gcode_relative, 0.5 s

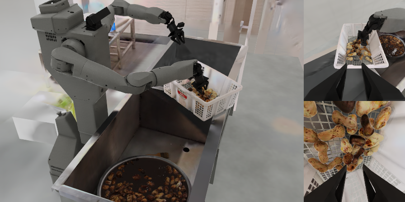R 727 250 76, 29 22 -93, 53 77 35, 41. L 511 447 313, 66 -43 -61, -55 -84 -1, 39. Camera 968 -1457 1149, -28 78 -56, 94 34 0

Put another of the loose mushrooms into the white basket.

T1 G91 G1 X-17.2 Y-33.4 Z111.3 A5.9 B-6.0 C1.7 S41.0
T2 G91 G1 X0.0 Y0.0 Z0.0 A0.0 B0.0 C0.0 S40.1
